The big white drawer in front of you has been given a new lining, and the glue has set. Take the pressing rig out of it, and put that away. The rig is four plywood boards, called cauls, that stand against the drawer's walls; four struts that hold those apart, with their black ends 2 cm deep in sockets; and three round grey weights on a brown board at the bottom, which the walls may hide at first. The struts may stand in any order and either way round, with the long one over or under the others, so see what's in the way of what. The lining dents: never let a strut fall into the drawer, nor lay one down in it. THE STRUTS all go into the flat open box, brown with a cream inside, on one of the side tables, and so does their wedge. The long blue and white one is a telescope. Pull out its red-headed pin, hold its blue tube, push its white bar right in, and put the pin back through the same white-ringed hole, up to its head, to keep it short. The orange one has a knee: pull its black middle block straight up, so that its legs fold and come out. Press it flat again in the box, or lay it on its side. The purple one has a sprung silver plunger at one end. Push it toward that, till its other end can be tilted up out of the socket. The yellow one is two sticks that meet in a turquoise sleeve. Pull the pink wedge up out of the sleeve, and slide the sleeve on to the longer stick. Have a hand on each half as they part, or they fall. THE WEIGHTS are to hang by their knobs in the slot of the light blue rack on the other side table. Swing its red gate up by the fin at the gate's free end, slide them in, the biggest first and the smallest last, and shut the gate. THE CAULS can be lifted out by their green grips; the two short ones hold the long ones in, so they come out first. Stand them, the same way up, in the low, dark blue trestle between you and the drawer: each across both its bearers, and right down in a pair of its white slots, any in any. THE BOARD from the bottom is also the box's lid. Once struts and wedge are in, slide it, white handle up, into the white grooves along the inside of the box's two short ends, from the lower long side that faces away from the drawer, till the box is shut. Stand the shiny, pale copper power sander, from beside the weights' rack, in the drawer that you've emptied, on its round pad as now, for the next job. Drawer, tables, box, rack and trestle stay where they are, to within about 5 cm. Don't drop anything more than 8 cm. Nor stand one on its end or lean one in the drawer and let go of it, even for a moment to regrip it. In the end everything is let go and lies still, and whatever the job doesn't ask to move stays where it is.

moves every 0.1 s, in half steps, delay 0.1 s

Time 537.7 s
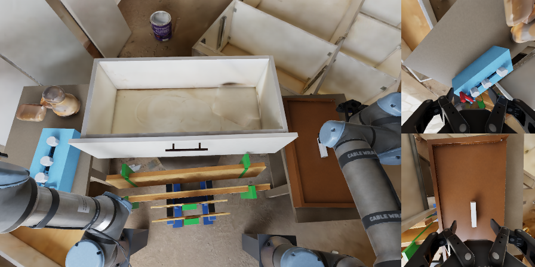C568 R639701320501600500600499498088 L321695291546589498558472576088

L452492621546596504500
L454494626548598505500
L459496630549600503500
L464500634549602503500
L469502639549604503500
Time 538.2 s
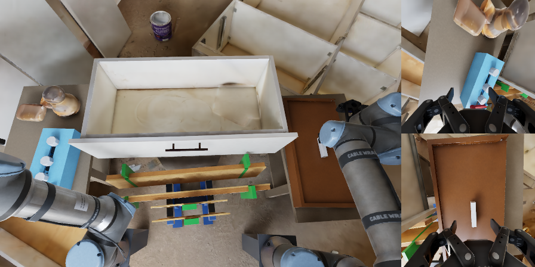C568 R639701320501600500600499498088 L313694311543590498588459526088

L474504641547604502500
L480506641546604504500
L487508642546602504500
L492510640544602503500
L499512638544600503500
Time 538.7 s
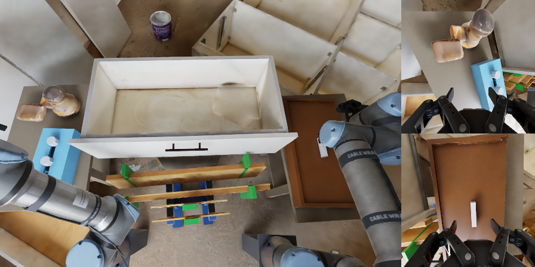C568 R639701320501600500600499498088 L309694332540592498586462467088

L502514635542598502500
L508514631540594502500
L513516626539590501500
L517516622538586503500
L520516614536582502500
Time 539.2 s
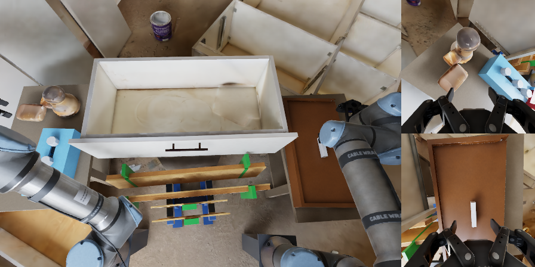C568 R639701320501600500600499498088 L309696352538593499558475423088

L521516606534576501500
L522516598530572501500
L522516587527564503500
L522514578523558501500
L522514567521550502500
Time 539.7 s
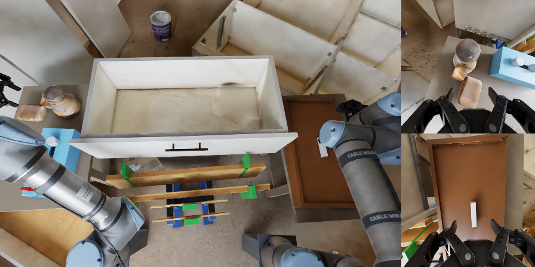C568 R639701320501600500600499498088 L312698367537593500524490403088

L518512557517542501500
L516510546513532501500
L512506533509524499500
L509504521506514500500
L506504511504508500500
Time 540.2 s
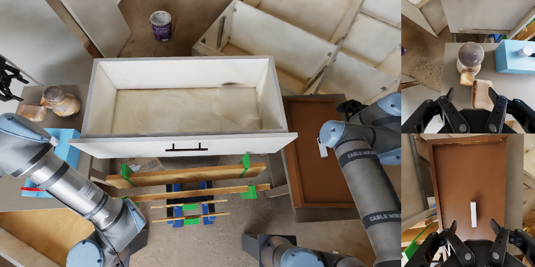C568 R639701320501600500600499498088 L315699375536593500504498400088

L504502506
L501502503
hold
hold
hold
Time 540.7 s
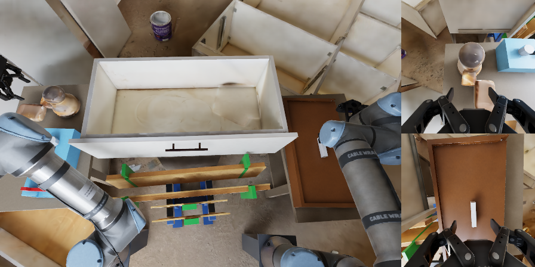C568 R639701320501600500600499498088 L315700376536593501501500400088

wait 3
L506508500500502500494
L511520500500502500494
L516530502500504500494
L521538502
L519534501
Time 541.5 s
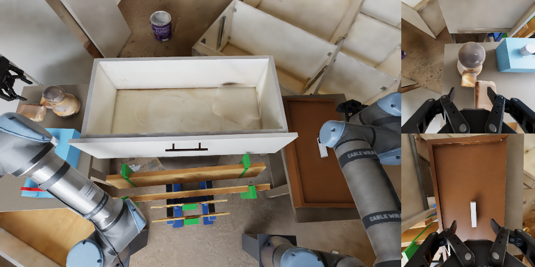C568 R639701320501600500600499498088 L316702376536593500500500400082

L519536501
L519538501500504500500
L521540502
L523542503
L521536502500504500500
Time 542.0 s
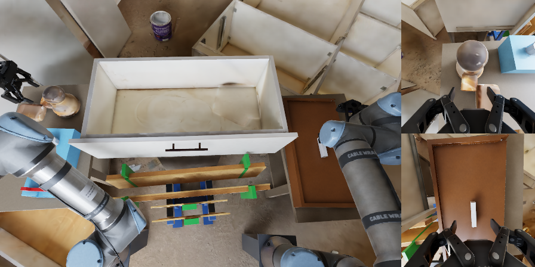C568 R639701320501600500600499498088 L319708377536593500499500400082

L521538502
L521538502499504502500
L522540500
L522542500499504502500
L520536499
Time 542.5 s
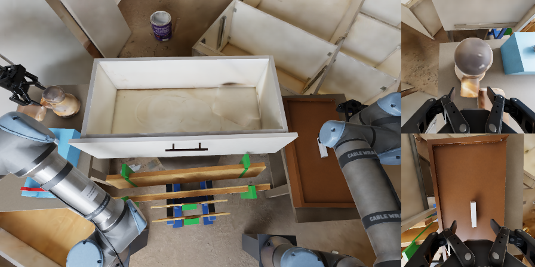C568 R639701320501600500600499498088 L323714377536593499497500400082

L517536501
L513536499
L511536500
L511538500
L509528499
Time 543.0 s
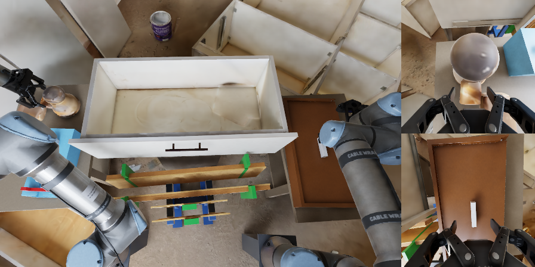C568 R639701320501600500600499498088 L325719377536593499496500400082

L509530499
L507530499
L507526499
L504520500500500500460
L503516499498500499460
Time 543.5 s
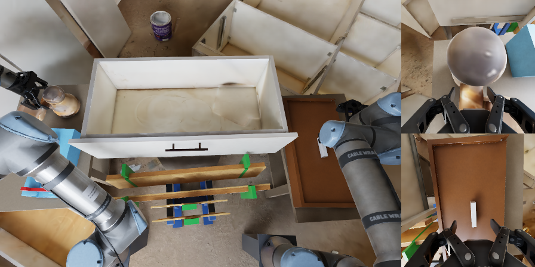C568 R639701320501600500600499498088 L326723377536593499496500400082

L501510498498500499460
L500508500
L500508500498500499460
L502506501501500498460
L502506501501500498460
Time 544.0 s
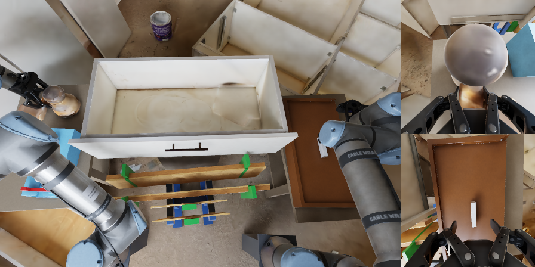C568 R639701320501600500600499498088 L326724377535593498495500400060

L502506501500500500460
L502506501
L502506501
L502506501
L502506501
L502498501
L502490501
L502478501
L502466501
L500456500
L497448501
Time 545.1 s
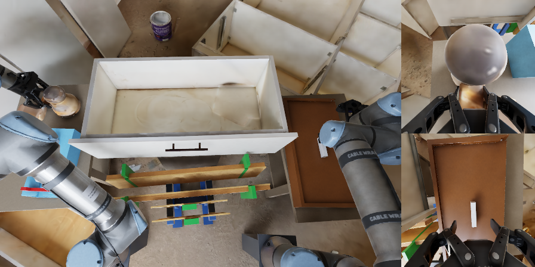C568 R639701320501600500600499498088 L327723377536593498495500400061

L497454501
L497464501
L497476501
L497482501
L497488501
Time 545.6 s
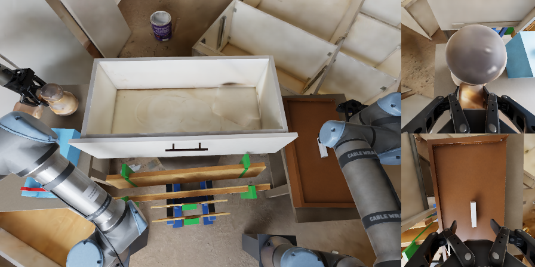C568 R639701320501600500600499498088 L327718377536593498495500400061

L497494501
hold
hold
hold
hold
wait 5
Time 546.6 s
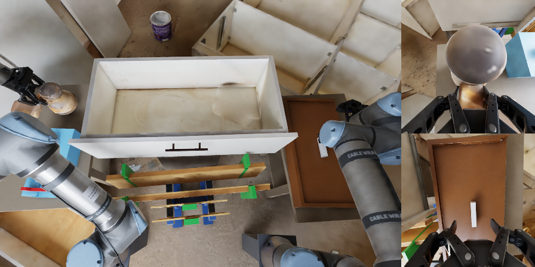C568 R639701320501600500600499498088 L327716377535594499495500400061

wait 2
L515466495
L553380481500502500490
L611264453500504500490
L605274457
L586318464
L624268436502504501490
L598320447
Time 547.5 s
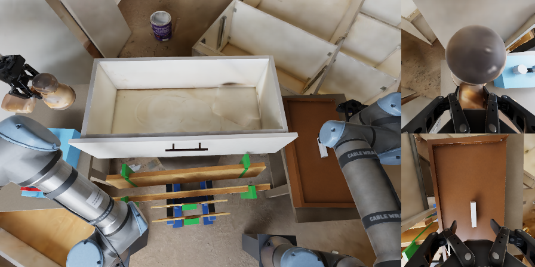C568 R639701320501600500600499498087 L338692372536593497494500400060

L647256412502506501490
L614316428
L636300407
L620332413
L590380435
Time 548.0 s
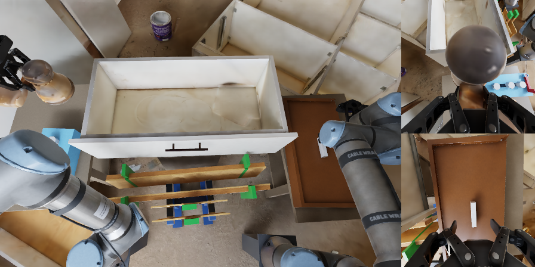C568 R639701320501600500600499498087 L358659359536593497492500400061

L556426458
L525466482
L506492496
L498504506
L492508508
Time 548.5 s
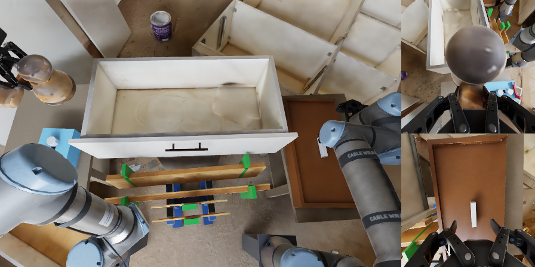C568 R639701320501600500600499498087 L368646352535593497491500400061

L492510510
L492512510
L492510508
L494508504
L497504501
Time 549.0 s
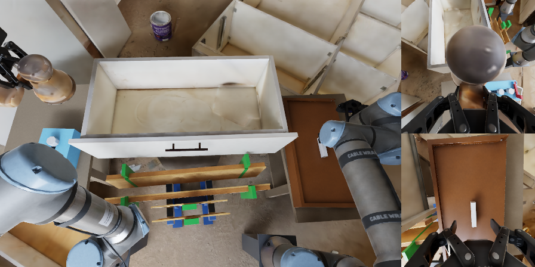C568 R639701320501600500600499498087 L367647353535594497491501400061

hold
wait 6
L531508509501504503490
L611534529501508503490
L723570542501514503490
L709566539500512500490
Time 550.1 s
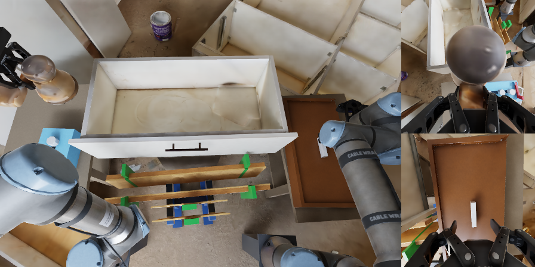C568 R639701320501600500600499498087 L371648354535594497490500401061

L794594527500516500490
L728574514500512500490
L785594490501514498490
L719572484501512498490
L742582464499512497490
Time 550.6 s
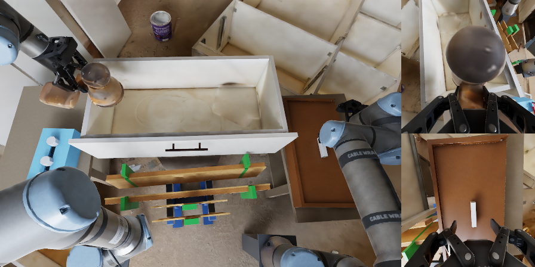C568 R639701320501600500600499498087 L409660358534594494483500401060

L710572457499512497490
L658556464498508499490
L604536474
L558520485
L529510493
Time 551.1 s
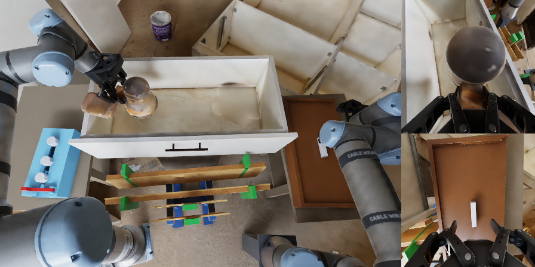C568 R639701320501600500600499498087 L436669353535593492478500403060

L514506497
L507504499
L504502500
hold
hold
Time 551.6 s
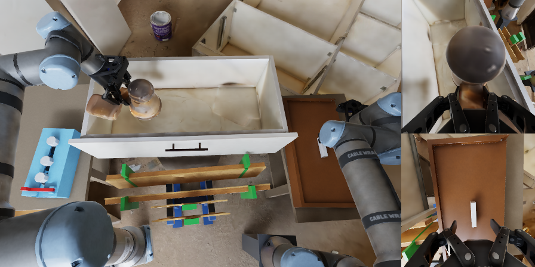C568 R639701320501600500600499498087 L439671352535593492477500403060

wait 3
L498524514
L499586543
L504666575
L511742593
L512710576
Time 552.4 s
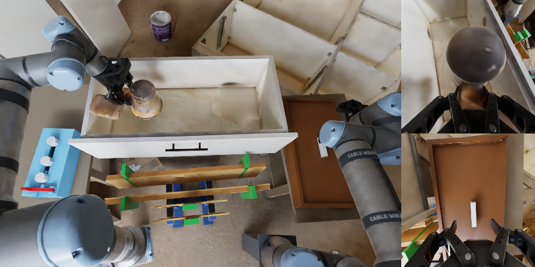C568 R639701320501600500600499498087 L439679357535594492477500403060

L516720565
L516684546
L514634530
L510588517
L508550508
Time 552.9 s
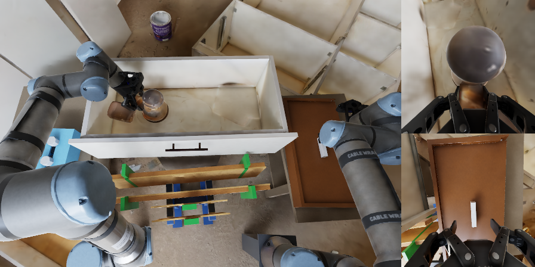C568 R639701320501600500600499498087 L441708366535594492477500403060

L503526503
L502512501
hold
L499496497
L499492497
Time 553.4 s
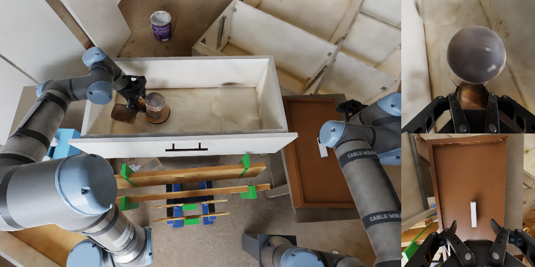C568 R639701320501600500600499498087 L442714367535593492477500403060

L499492497
L499492497
L498492499
L499492502
L499496502
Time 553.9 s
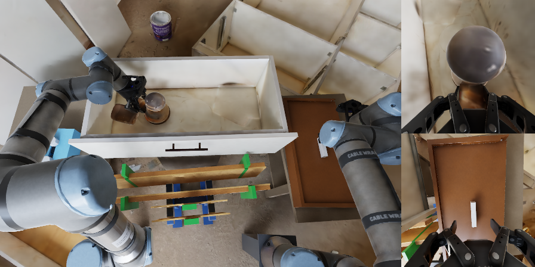C568 R639701320501600500600499498087 L442713367535593491477500403060

L498498504
hold
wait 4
L501514498
L501526498
L501538498
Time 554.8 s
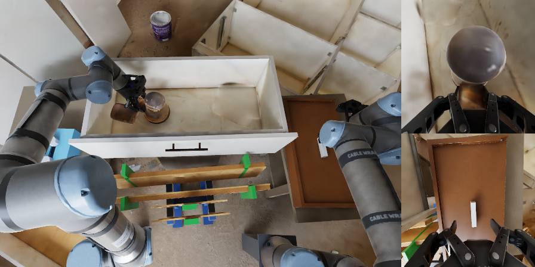C568 R639701320501600500600499498087 L442713367535594492477500403060

L502538496
L502534496
L502530496
L502526496
L502524496
